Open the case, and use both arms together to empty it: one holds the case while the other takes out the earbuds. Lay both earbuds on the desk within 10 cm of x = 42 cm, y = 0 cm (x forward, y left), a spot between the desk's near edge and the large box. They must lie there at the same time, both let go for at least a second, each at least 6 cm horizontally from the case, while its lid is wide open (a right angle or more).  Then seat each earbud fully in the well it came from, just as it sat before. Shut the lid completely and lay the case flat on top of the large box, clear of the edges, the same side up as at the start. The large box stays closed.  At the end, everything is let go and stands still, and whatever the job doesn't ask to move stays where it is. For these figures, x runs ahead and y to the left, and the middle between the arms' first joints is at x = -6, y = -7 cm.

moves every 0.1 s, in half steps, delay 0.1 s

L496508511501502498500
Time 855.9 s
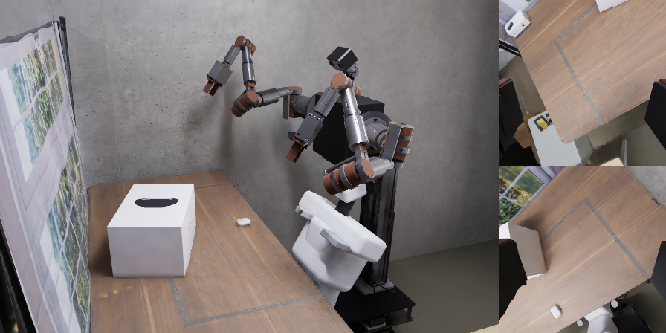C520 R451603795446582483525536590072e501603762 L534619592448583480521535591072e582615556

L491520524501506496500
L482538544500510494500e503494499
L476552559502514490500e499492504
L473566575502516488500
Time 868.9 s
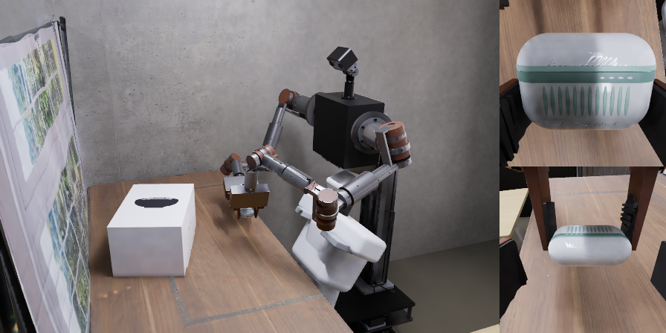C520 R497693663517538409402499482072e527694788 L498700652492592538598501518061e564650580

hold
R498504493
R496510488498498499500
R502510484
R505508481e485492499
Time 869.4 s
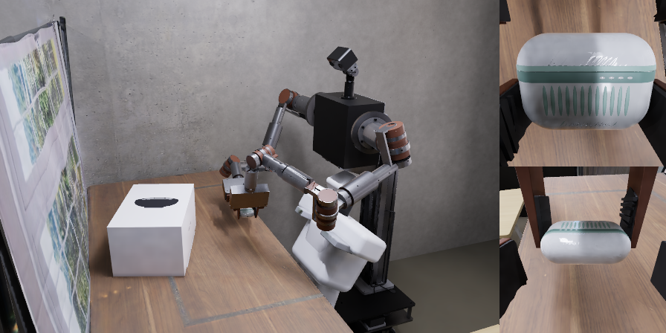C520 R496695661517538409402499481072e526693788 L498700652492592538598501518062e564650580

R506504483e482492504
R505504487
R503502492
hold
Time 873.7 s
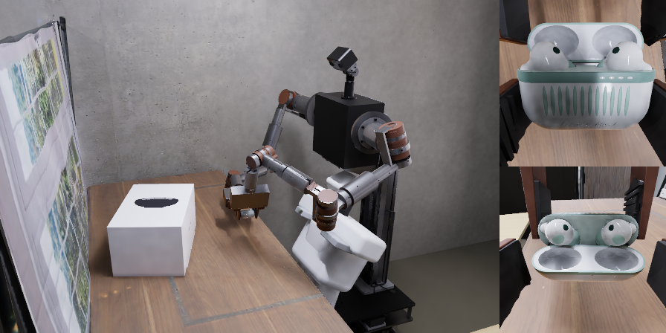C520 R497699661519519404402500481069e527698795 L498700653493592538598500518062e564651580

hold
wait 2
R500488500508500503500
R500478500513500505500
R500464500519500507500
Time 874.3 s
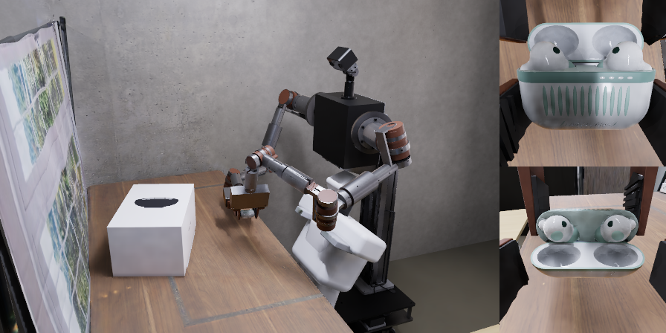C520 R497699661518523405402500481071e525697795 L498700653493592538598500518062e564651580

R502460501526500503500
R509466503515502493480
R519478507502506482480
R515492516500506483472
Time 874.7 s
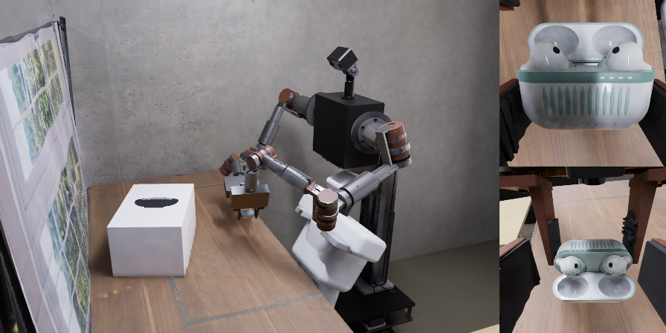C520 R499692662518535408402506483055e519693794 L498700653493592538598500518062e564651580

R505494521500502489477
R500496519499500496478
R496498516498500499483
R499498508500500500494
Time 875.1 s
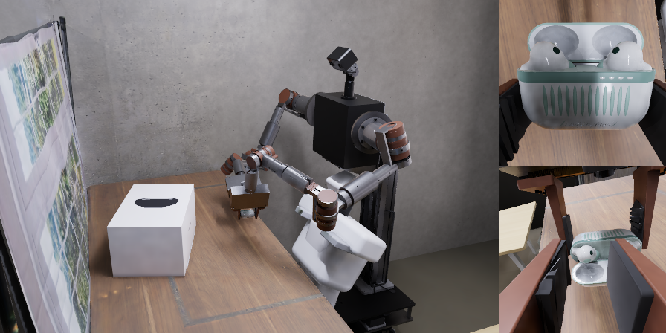C520 R500691666519534408402512484019e520695796 L498700653493592538598500518062e564651580

hold
hold
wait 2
R502502490
R502502482
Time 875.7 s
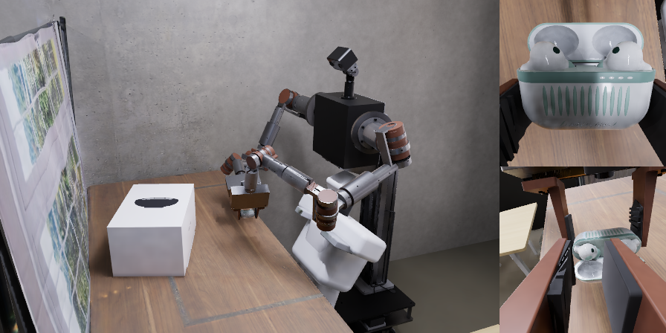C520 R500691666519533408402513484016e520696797 L498700653493592538598500518062e564651580

R504506478500502500504
R507508475
R507508481
R503504486
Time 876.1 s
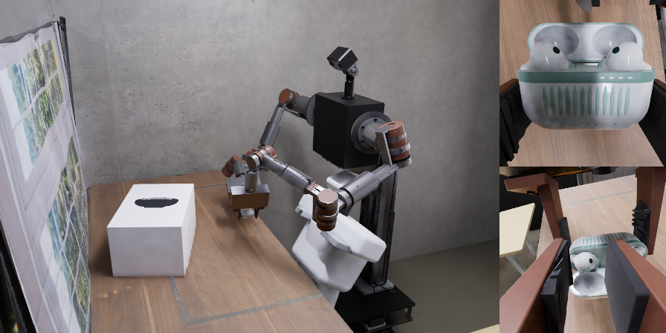C520 R501692662518533408402513485019e521695794 L498700653493592538598500518062e564651580

R500502494
hold
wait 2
R501502496
R505504493
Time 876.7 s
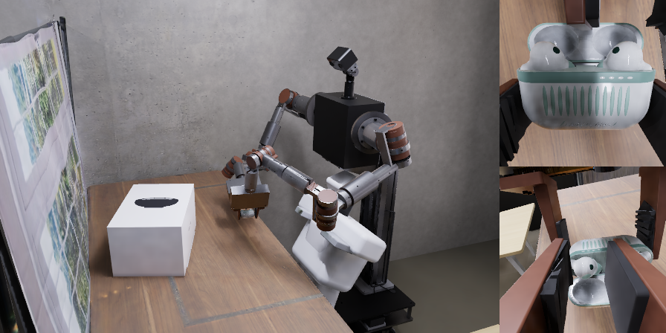C520 R501693661518533408402513485019e522694793 L498700653493592538598500518062e564651580

R505504491
R503502491
R502502490
R501502492
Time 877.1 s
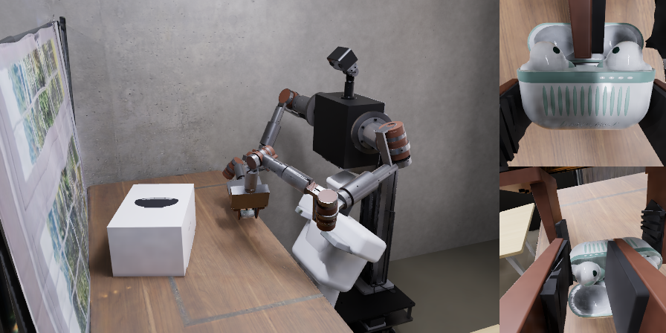C520 R501693659518533408402513485019e522694792 L498700653493592538598500518062e564651580

R501502496e490496505
Re489498507
hold
hold
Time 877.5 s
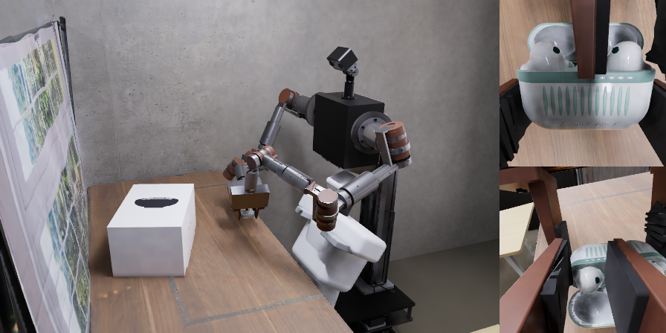C520 R502694658518534408402512485019e521693791 L498700652493592538598500518062e564651580

hold
R500498500500500500495
R500500500500500500495
R500500500500500500493
R500498500500500500493
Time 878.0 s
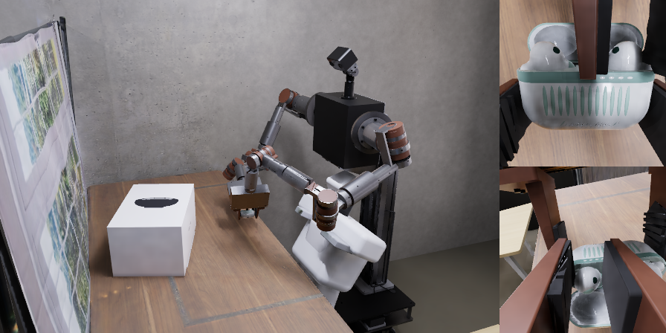C520 R502694658518534408402512485015e521693791 L498700653493592538598500518062e564651580

R500500500500500500494
R500500500500500500495
R500500500500500500495
R498500506500500500506
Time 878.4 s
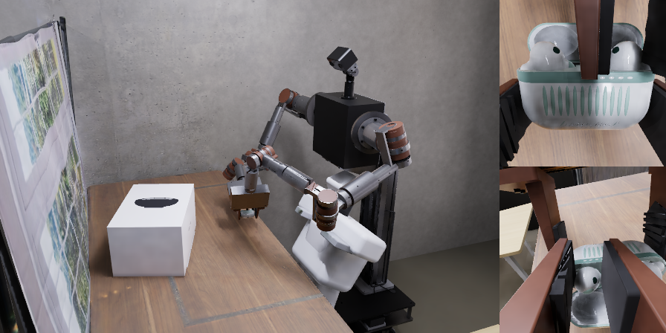C520 R502694658518534408402512485015e521693792 L498700653493592538598500518062e564651580

R497500509
R494500511
R494498511
R495498515
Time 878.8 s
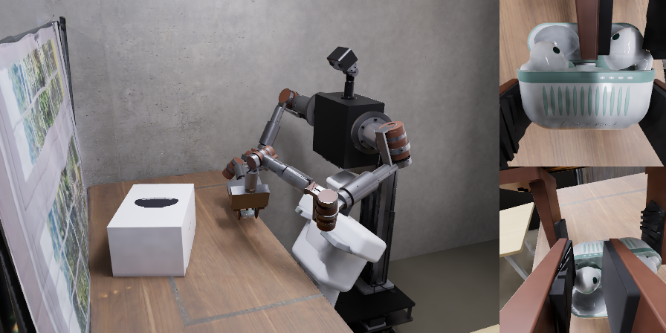C520 R501693659518534408402512485015e521694793 L498700653493592538598500518062e564651580

R496498518
R495496519
R496496522
R496496518
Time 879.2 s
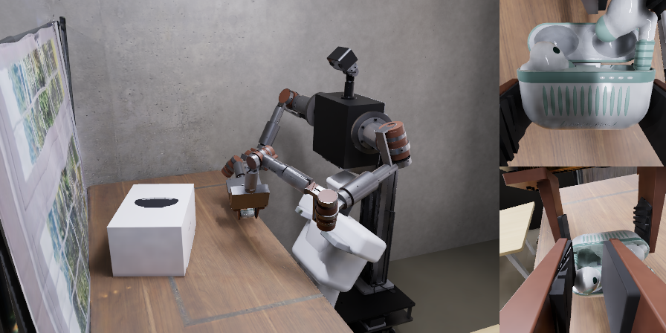C520 R500692663518534408402512485015e520695795 L498700653493592538598500518062e564651580

R497498514
R497498508
hold
hold
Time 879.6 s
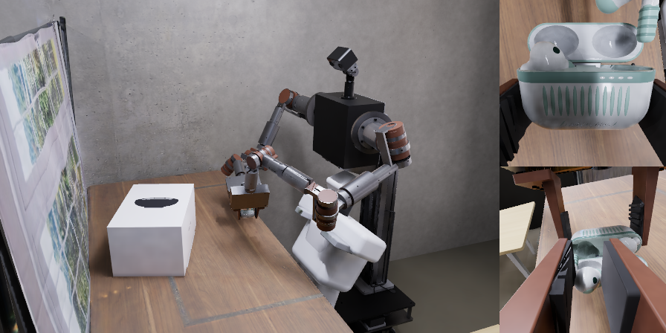C520 R500692666518534408402512485015e519695798 L498700653493592538598500518062e564651580

hold
R498498512
R495494526
R490512545501500504500
R485532560501498509500
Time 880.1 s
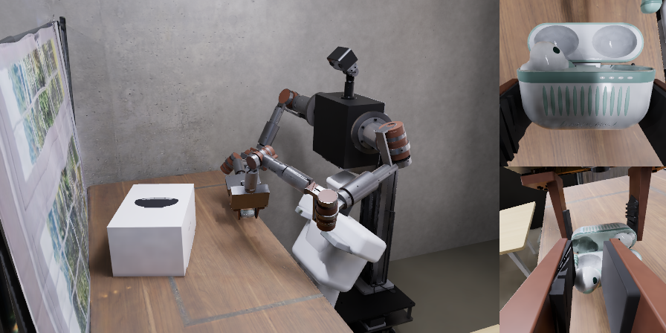C520 R499691669518534408402511485015e519696801 L498700653493592538598500518062e564651580

R481572563506496513500
R482600562507496517500
R484596556505496517500
R485586552503496514500
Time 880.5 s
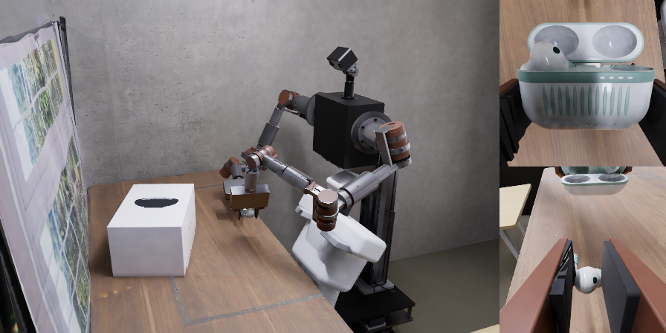C520 R495706682517538409402501482015e519701813 L498700653493592538598500518062e564651580

R487570542503498510500
R489556530504500508500
R495536513
R504524501500498500500
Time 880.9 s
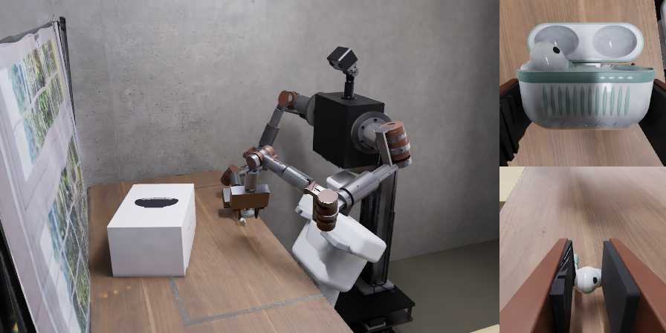C520 R493720690515541410402494481015e521704820 L498700653493592538598500518062e564651580

R503516499
R500514500
R500508500
hold
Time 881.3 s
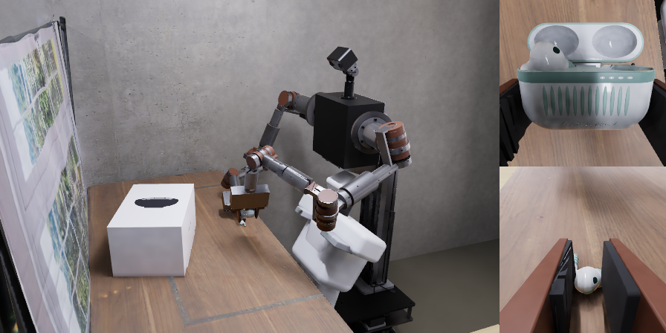C520 R493723690516541410402494480015e522704821 L498700653493592538598500518062e564651580

hold
hold
R500500500500500500514
R500502500500500500512
hold
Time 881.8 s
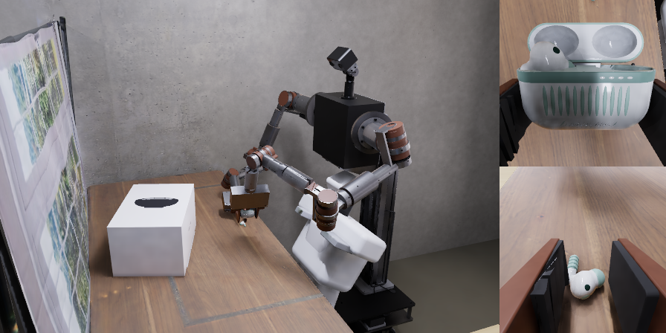C520 R493724690516541410402494480026e522704821 L498700653493592538598500518062e564651580

hold
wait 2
R497494508
R495488515
R496484518
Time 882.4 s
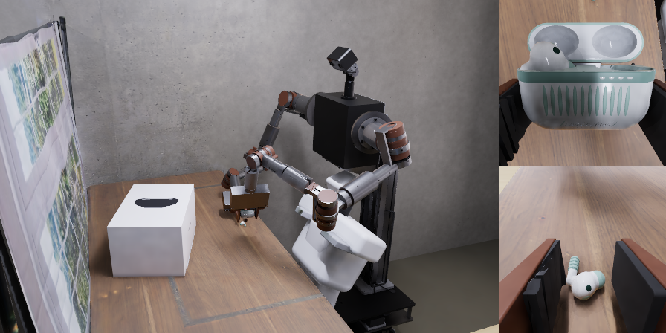C520 R493723691516541410402494480027e522704821 L498700653493592538598500518062e564651580

R498482518
R499486515
R498490510
R498496506
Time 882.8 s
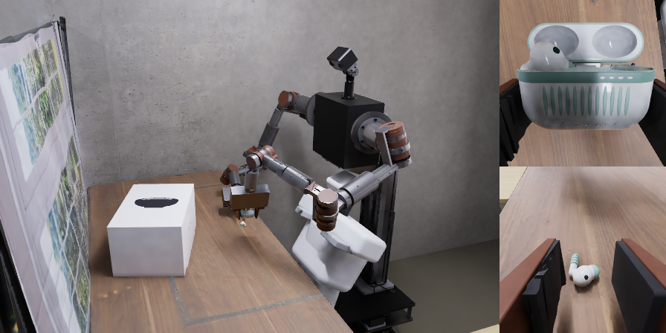C520 R493719694516541410402494480027e521704824 L498700653493592538598500518062e564651580

hold
hold
hold
R502492490
R503484480499500502500
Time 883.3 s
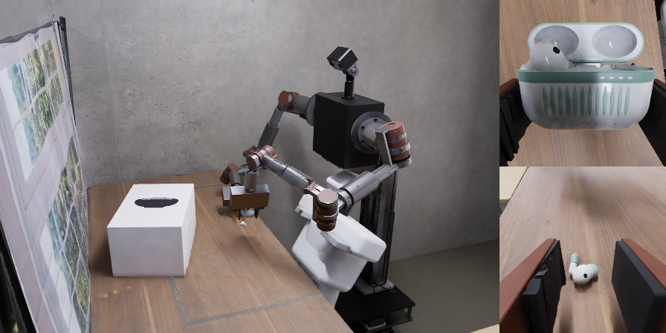C520 R492719694516541410402494480027e521704824 L498700653493592538598500518062e564651580

R502466465497498503500
R501448451495498502500
R499432438494498504500
R501422428492498505500
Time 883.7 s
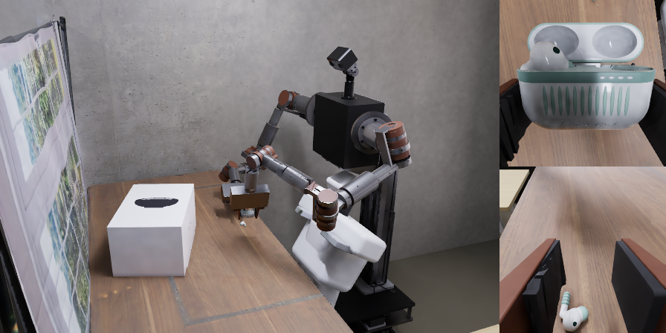C520 R492710686516539409402492479027e518701817 L498700653493592538598500518062e564651580

R501422428492498505500
R500428430494498504500
R500442434494498504500
R505458440
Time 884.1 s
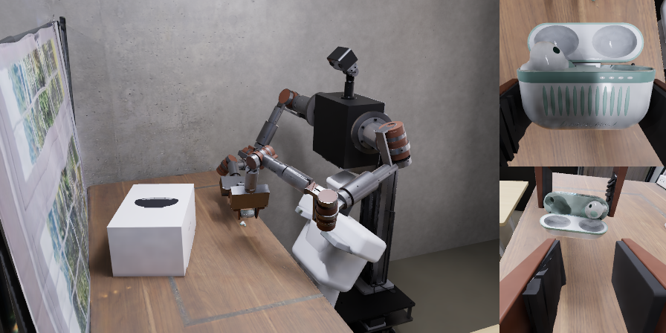C520 R492695671516535408403487479027e515696804 L498700653493592538598500518062e564651580

R507482451
R507496456
R505504470
R505502481
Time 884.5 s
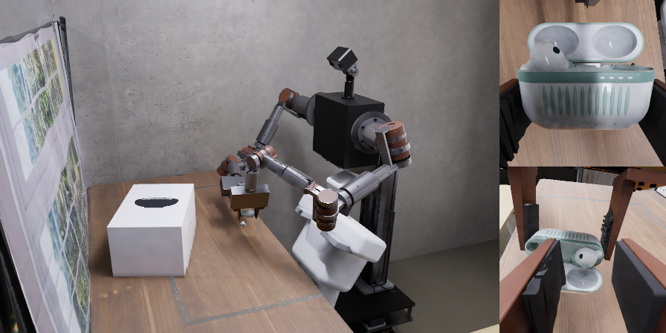C520 R493692661516534407403487478027e515692795 L498700653493592538598500518062e564651580

R503502491
hold
hold
hold
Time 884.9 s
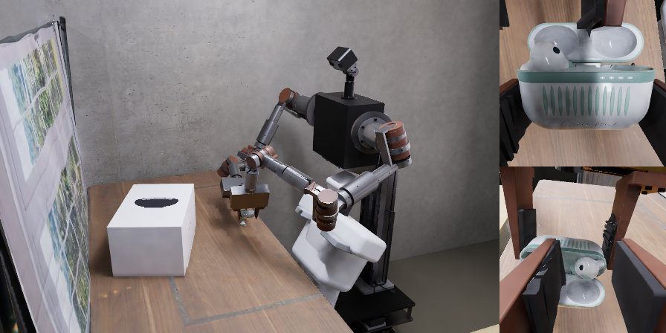C520 R494692659516534407403487478027e515691793 L498700653493592538598500518062e564651580

R499502496
R501504492
R502504490
R503502491
R503502492
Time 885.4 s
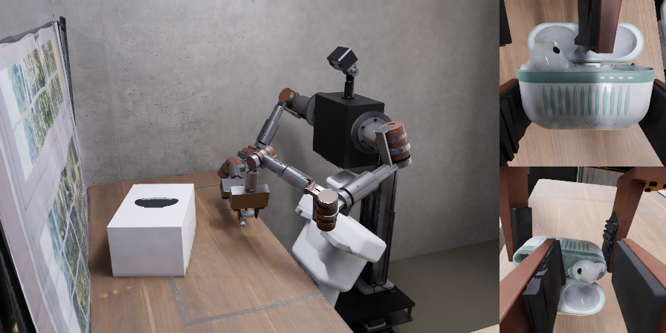C520 R494693658516534407403487478027e516690792 L498700653493592538598500518062e564651580

R500502494
hold
hold
hold
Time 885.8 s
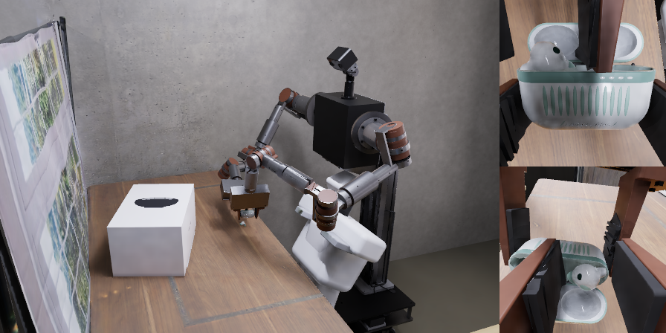C520 R494694657516534407403487478027e516690791 L498700653493592538598500518062e564651580

hold
R500500500500498500495
R500500500500498500495
R501500498500500500492
R500500500500500500492
R500498500500500500492
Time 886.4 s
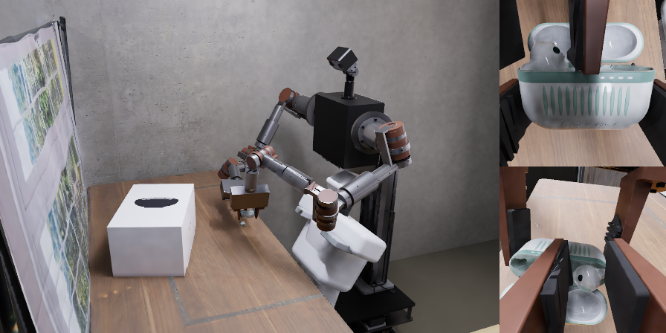C520 R494694657517534407403486478018e516690791 L498700652493592538598500518062e564651580

R500500500500500500493
R502500501500500500494
R500500500500500500495
R500500500500500500495
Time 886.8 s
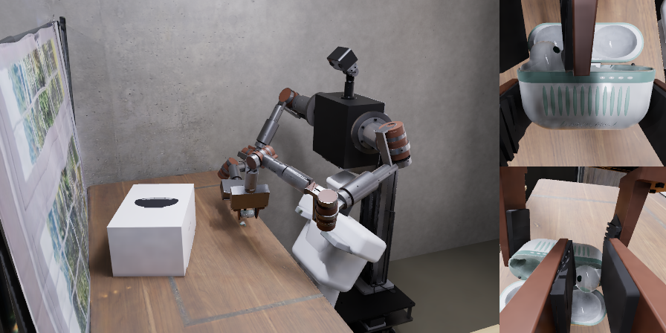C520 R494694657516534407403487478015e516690791 L498700652493592538598500518062e564651580

R501500504500500500506
R498502510
R498500512
R498500512
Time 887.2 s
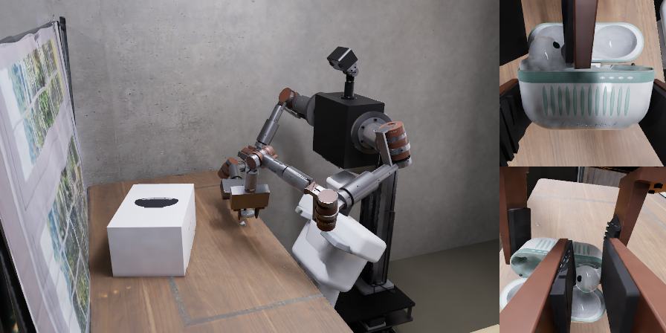C520 R494693657516534407404486478015e516690792 L499700653493592538598500518062e564651580

R497498514
R494494517
R493494519
R494494521
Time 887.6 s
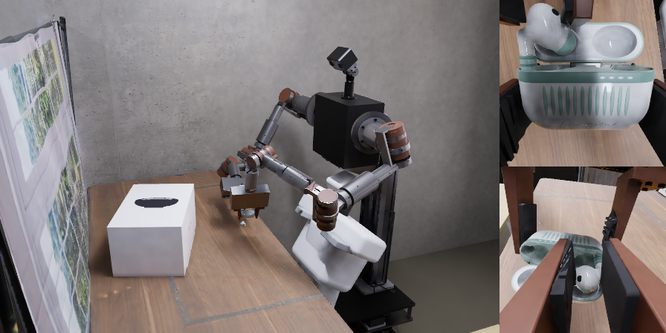C520 R494693661517534408404486477015e515691794 L499700653493592538598500518062e564651580

R496496518
R497498514
R499498508
hold
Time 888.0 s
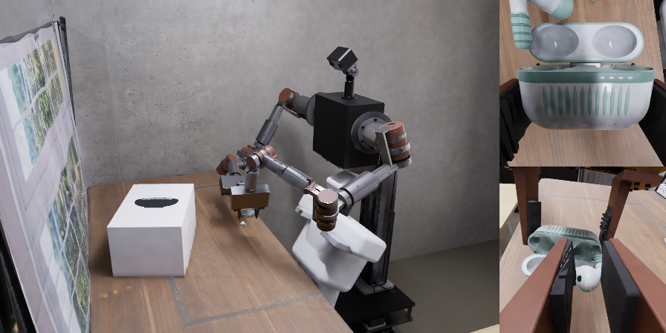C520 R493692664517534408404486478015e514692797 L499700653493592538598500518062e564651580

hold
hold
R498498510
R497494520
R488504538501502498500
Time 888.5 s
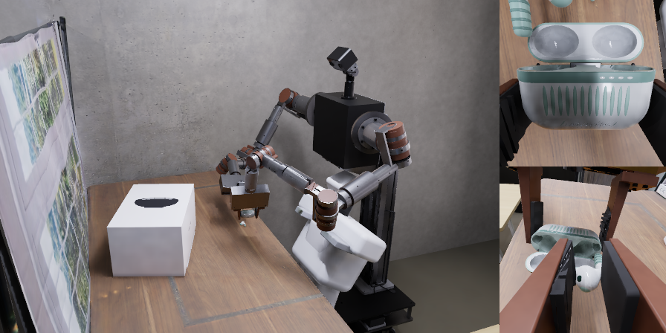C520 R493691666517534408404486478015e514693799 L499700653493592538598500518062e564651580

R482514551501504496500
R472550554508506490500
R466580554509506486500
R466588552509506486500
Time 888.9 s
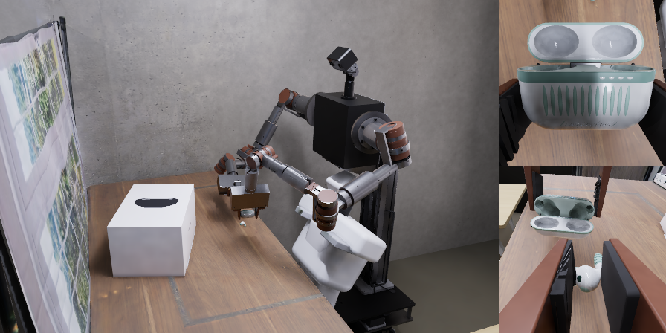C520 R488697676516536408402492480015e513696806 L499700653493592538598500518062e564651580

R467586550510506484500
R472572541507506488500
R476562536506506489500
R483548524505504491500
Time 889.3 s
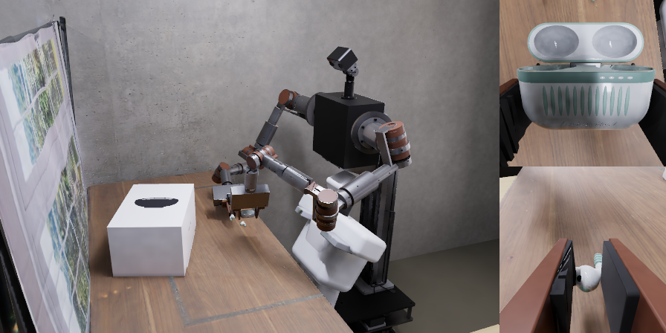C520 R482714685516540410401503484015e515699813 L499700653493592538598500518062e564651580

R488536515
R496524505
R503518499
R503514497
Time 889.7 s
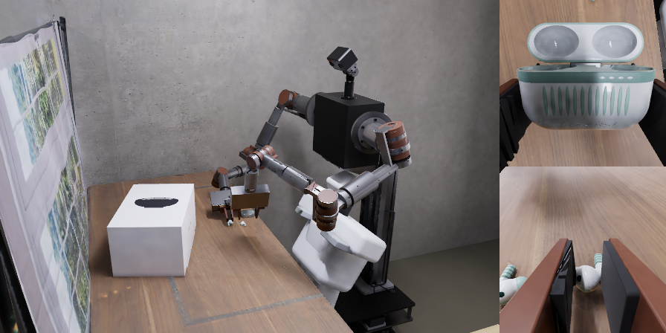C520 R480722688515541410401505486015e516700814 L499700653493592538598500518062e564651580

R500514500
R500506500
hold
hold
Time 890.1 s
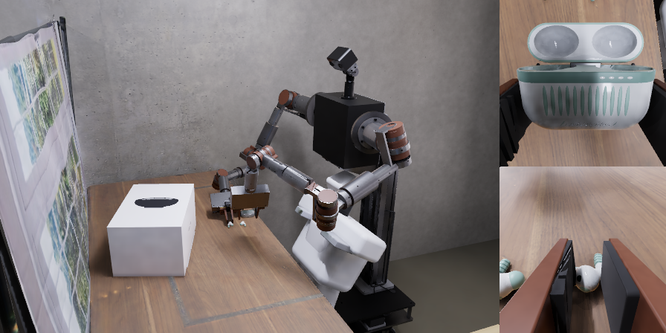C520 R480723688515541410401506486015e516700814 L499700653493592538598500518062e564651580

hold
R500500500499500497514
R500500500499500497513
hold
hold
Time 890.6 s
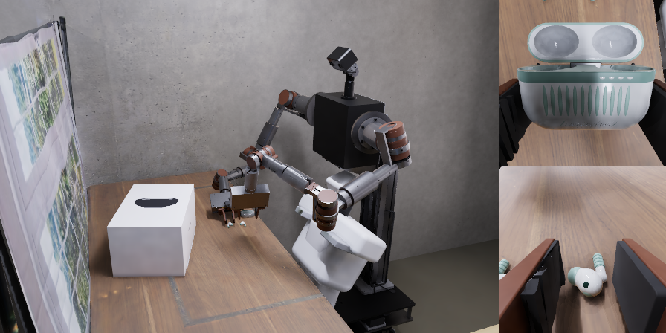C520 R479724688516541410401506486028e516700814 L499700653493592538598500518062e564651580

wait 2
R498494506
R497488514
R498484518
R495482519
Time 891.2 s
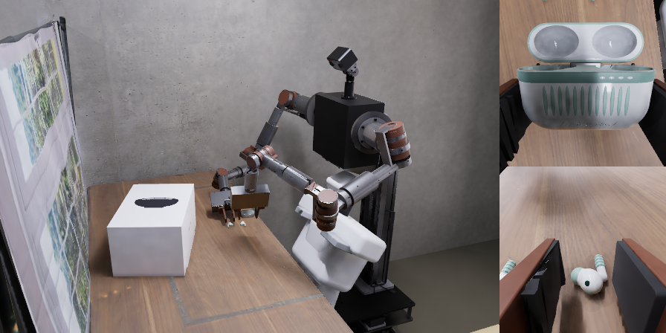C520 R480722689516541410401507486028e516700815 L499700653493592538598500518062e564651580

R495486513
R497490509
R500496506
hold
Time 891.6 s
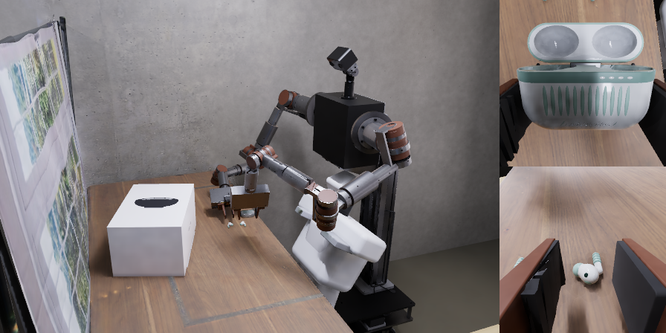C520 R479719692516541410401506486028e515700818 L499700653493592538598500518062e564651580

hold
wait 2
R510502502501500504500
R520502503500500506500
R538504507498500510500
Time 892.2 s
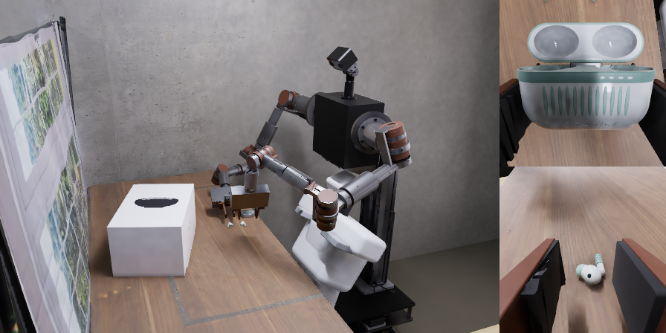C520 R480718692515540410401505486028e516701819 L499700653493592538598500518062e564651580

R551506512500500513500
R553508513500500511500
R545506510498500510500
R533504508497498508500
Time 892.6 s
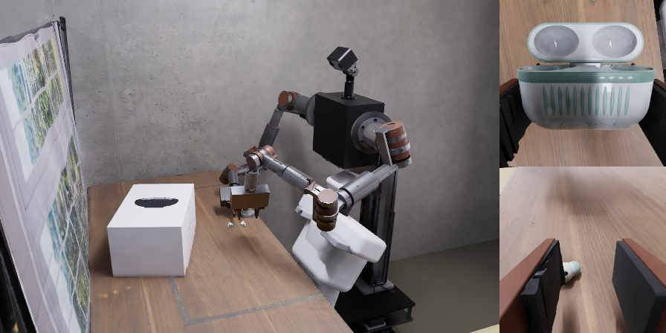C520 R490719694511541409401496486028e522704824 L499700653493592538598500518062e564651580

R519504507
R509502503
hold
hold
